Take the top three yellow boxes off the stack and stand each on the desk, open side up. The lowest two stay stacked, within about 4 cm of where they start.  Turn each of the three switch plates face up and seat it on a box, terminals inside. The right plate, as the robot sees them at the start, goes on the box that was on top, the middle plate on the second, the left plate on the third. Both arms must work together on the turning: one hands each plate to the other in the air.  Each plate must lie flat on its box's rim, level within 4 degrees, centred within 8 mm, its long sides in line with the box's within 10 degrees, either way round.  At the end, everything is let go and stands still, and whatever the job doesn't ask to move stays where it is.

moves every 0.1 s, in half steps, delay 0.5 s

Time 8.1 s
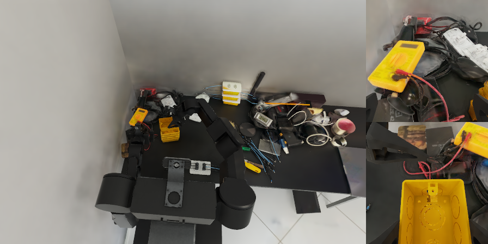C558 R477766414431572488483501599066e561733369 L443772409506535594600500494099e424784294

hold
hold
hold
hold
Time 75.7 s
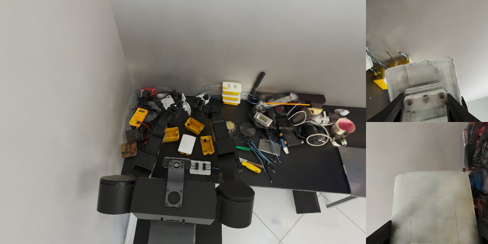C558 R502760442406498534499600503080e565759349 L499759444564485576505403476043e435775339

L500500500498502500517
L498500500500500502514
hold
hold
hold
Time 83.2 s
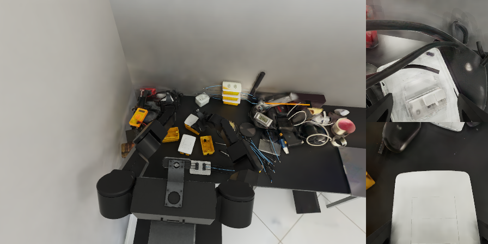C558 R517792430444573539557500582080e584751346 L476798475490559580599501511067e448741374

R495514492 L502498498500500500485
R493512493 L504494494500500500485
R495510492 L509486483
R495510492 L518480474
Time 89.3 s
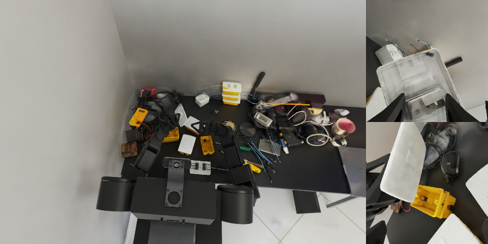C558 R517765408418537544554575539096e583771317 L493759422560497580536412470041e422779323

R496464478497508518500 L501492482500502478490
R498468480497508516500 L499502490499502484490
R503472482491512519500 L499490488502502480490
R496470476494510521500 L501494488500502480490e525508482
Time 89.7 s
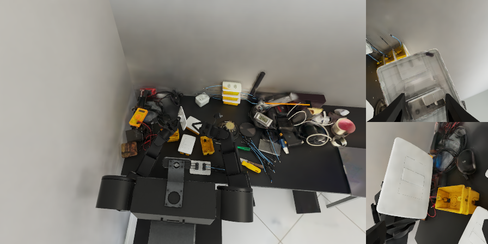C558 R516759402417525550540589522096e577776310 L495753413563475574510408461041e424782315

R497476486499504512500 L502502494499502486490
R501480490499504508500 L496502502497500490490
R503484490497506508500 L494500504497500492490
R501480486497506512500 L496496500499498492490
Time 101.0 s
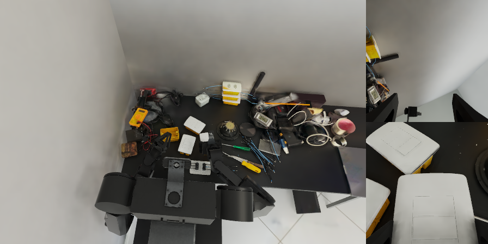C558 R535789396490565575599501513079e596765310 L482752390558459571487410458056e417782290

R500510494
R500512494
R500514494
R500518494
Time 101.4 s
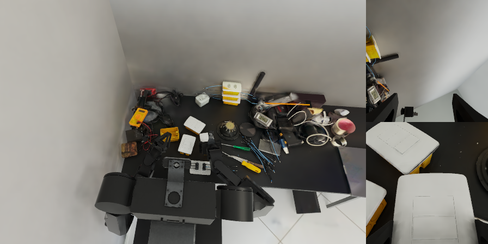C558 R535791396490564576599500513079e595765310 L482752390558459571487410458056e417782290

R500522494
R501520492e491510487
R501518492e491510489
R502512494
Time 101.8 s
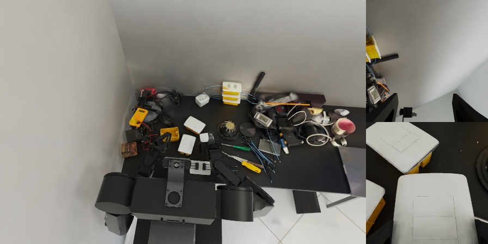C558 R535792396490564576599500513079e595766309 L482752390558459571487410458056e417782290

R502506496
R500504496
R500504496
R500504496
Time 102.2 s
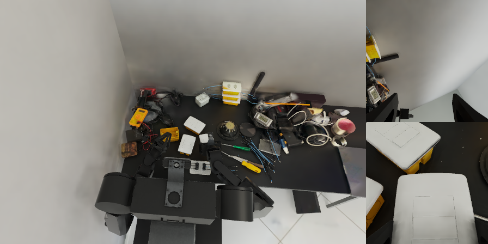C558 R535794396489565575599501513079e594766308 L482752390558459571487410458056e417782290

R500502496
hold
hold
hold
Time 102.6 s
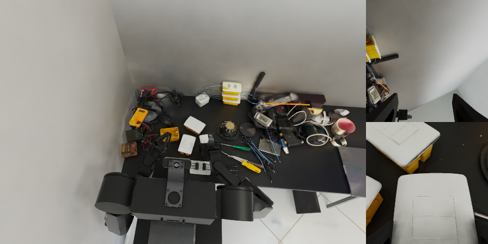C558 R535795396489565575599501513079e594767308 L482752390558459571487410458056e417782290

R500500500500500500522
R500500500500500500522
R500500500500500500517
hold
hold
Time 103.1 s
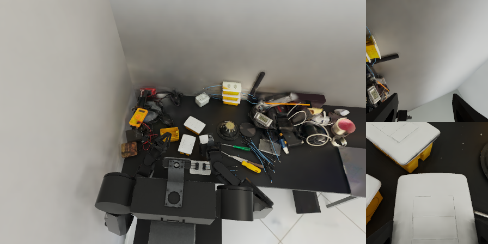C558 R535795396490565575599501513079e594767307 L482752390558459571487410458056e417782290

hold
hold
R500494498
R500490496
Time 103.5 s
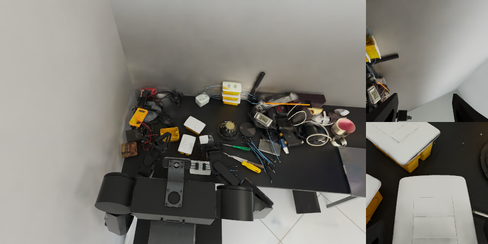C558 R535795396490565575599501513098e594767307 L482752390558459571487410458056e417782290

R501474492
R503462488
R513444487
R529436488
R552426496
R564424501
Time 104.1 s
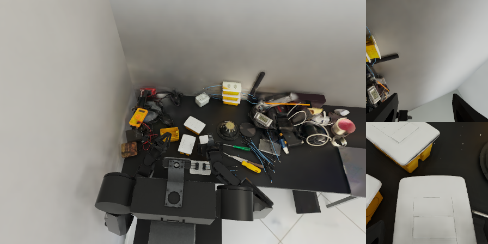C558 R535794395490566575599501513099e595767307 L482752390558459571487410458056e417782290

R579416508
R583414507
R575420506506502498500
R567430505506502496500e543454483
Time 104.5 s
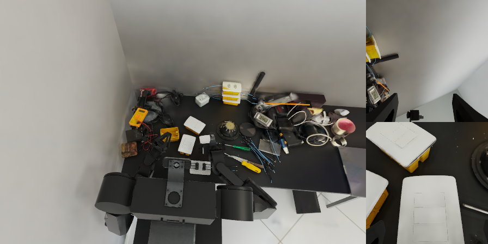C558 R539785391489567574599502513099e600762306 L482752390558459571487410458056e417782290

R541450505e527470486
R528464504
R512484499
R508486501
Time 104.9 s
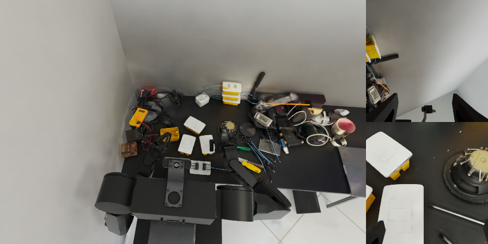C558 R552773391489566574599502513099e609754303 L482752390558459571487410458056e417782290

R504492500
R502492500
R504492500
R504492502
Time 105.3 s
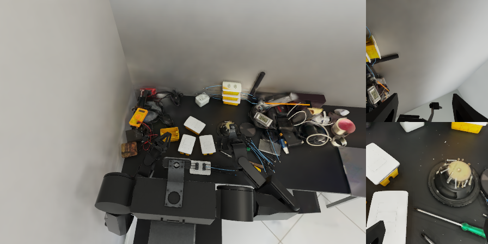C558 R560765392491565575599500512099e614749301 L482752390558459571487410458056e417782290

R502494502
R500496502
R500496502
hold
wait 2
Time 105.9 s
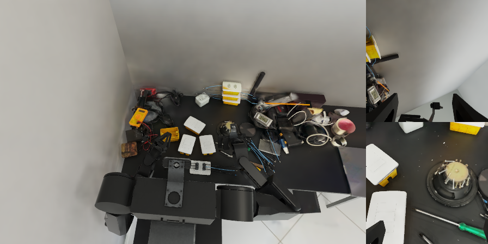C558 R560765392491565575599500512099e615748301 L482752390558459571487410458056e417782290

hold
hold
hold
hold
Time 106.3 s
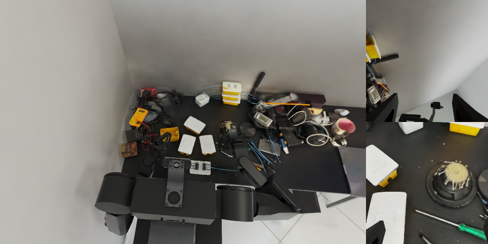C558 R560765392491565576599500512099e615748301 L482752390558459571487410458056e417782290

hold
hold
hold
hold
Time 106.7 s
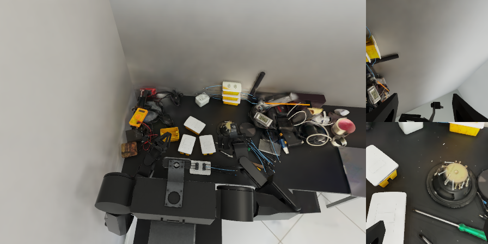C558 R560764392491565576599500512099e615748301 L482752390558459571487410458056e417782290

hold
hold
hold
hold
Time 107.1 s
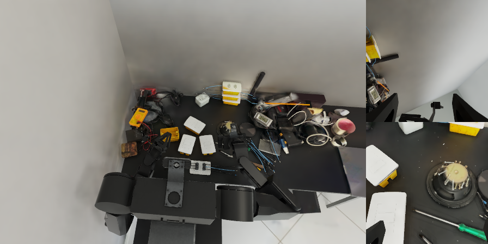C558 R560764392491565576599500512099e615748301 L482752390558459571487410458056e417782290

done
